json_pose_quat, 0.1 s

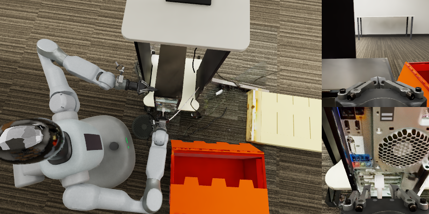R 497 167 282, 24 68 -69, 94 -34 0, 35. L 473 241 568, 92 -33 -22, -34 -94 0, 0. Camera 404 -132 1655, 6 24 -97, 97 -23 0
{"right": {"position": [0.497, 0.167, 0.282], "rotation": [0.227, -0.751, -0.530, -0.321], "gripper": 0.035}, "left": {"position": [0.473, 0.241, 0.568], "rotation": [0.106, 0.768, -0.134, 0.617], "gripper": 0.000}}

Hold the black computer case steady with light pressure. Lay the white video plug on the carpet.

{"right": {"position": [0.500, 0.174, 0.274], "rotation": [0.226, -0.752, -0.530, -0.321], "gripper": 0.034}, "left": {"position": [0.473, 0.241, 0.565], "rotation": [0.106, 0.767, -0.134, 0.618]}}
